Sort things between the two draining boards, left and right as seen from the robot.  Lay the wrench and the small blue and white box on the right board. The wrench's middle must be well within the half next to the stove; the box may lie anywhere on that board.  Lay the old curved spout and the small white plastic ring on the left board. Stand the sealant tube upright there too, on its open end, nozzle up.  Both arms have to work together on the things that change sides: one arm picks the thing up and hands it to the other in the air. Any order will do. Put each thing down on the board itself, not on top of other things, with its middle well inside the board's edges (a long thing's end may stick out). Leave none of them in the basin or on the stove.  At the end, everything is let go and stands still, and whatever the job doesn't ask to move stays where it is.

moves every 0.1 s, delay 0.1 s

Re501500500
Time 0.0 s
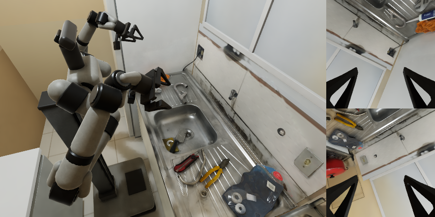C544 R509596367573563527499462592089e436624301 L470595485575562523443543570089e372625491

R502500499501500501500e502500500
R505499500502500502500e504499500
R508498500503500502500e507498500
R511497501504500502500e509498500
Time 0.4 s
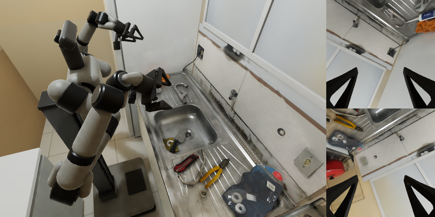C544 R510596367572564528499461592089e438624301 L470595485575562523443543570089e372625491

R513496501505500503500e511498500
R514495502506500504500e514497500
R516494502507500504500e515496500
R518494503507500504500e516495500
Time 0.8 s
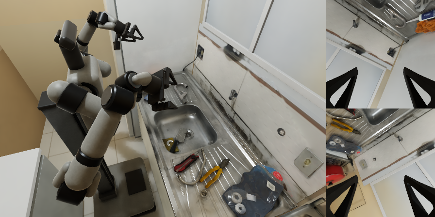C544 R515596368568566532501455589089e442623301 L470595485575562523443543570089e372625491

R520495504507499505500e518493500
R521496505507499506500e519492500
R522496505507500507500e520491500
R523497506506501507500e520489501
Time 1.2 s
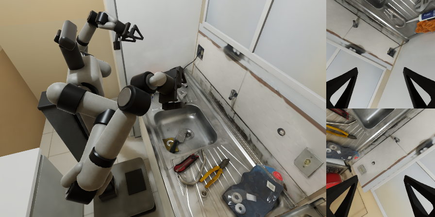C544 R523596370561569539505447585089e449620301 L470595485575562523443543570089e372625491

R524497507506501507500e521488501
R524498508506501508500e521487502
R524500509505502509500e520485502
R524501509504502509500e520484502
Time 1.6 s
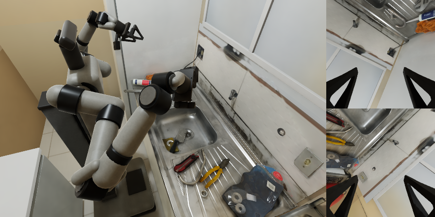C544 R533598373552573544514441580089e457616302 L470595485575562523443543570089e372625491

R523503509504502509500e519483503
R523503508503503509500e517482503
R522506508502504509500e516480503
R521508507501504509500e515480503
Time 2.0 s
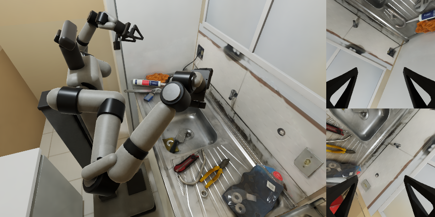C544 R542602377542578546526441577089e464610303 L470595485575562523443543570089e372625491

R519510505500505510500e514479504
R518511504499506510500e512478504
R516511502498506509500e510477504
R514513499498506509500e507478504
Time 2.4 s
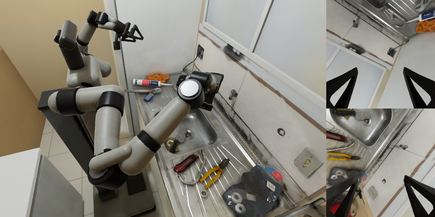C544 R549609380532585543540447575089e469602304 L470595485575562523443543570089e372625491

R513515496497507508500e505478503
R511517494496508508500e503478503
R508518491495509508500e502478503
R506517488495509507500e500479503
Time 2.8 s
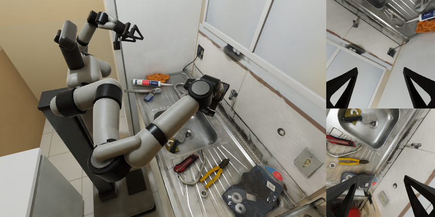C544 R553619379523591536554458573089e472594306 L470595485575562523443543570089e372625491

R504517485495509507500e498479503
R502519482494509507500e497480503
R500518480494509506500e495481502
R499516479494509505500e494482502
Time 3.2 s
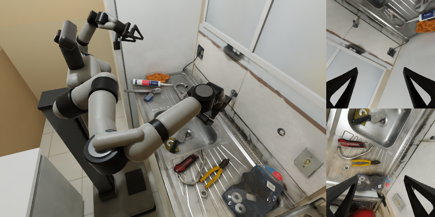C544 R552629373515596526567471569089e471586307 L470595485575562523443543570089e372625491

R497517476493510505500e493483502
R495516475493509505500e492484501
R494514475494508504500e492485501
R494513474494509503500e491487501
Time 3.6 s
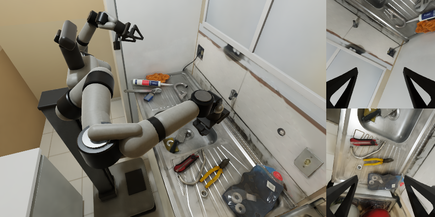C544 R549638364508599515576484562089e468580308 L470595485575562523443543570089e372625491

R493512474494508503500e491488501
R492512476495507503500e492489501
R493510477495507502500e492491501
R494507479495507502500e492492500
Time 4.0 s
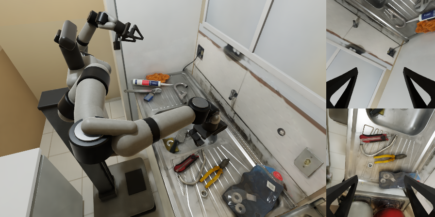C544 R545645355503600507583494555089e465576308 L470595485575562523443543570089e372625491

R494507481496506502500e493493500
R494506483497505501500e494494500
R495504486497504501500e494495500
R497502489498503500500e496497500
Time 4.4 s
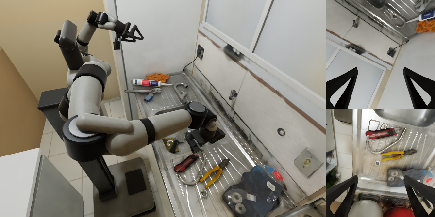C544 R542648349500600501587499550089e463574308 L470595485575562523443543570089e372625491

R499501493e498498500
R500501495e499499500
hold
hold
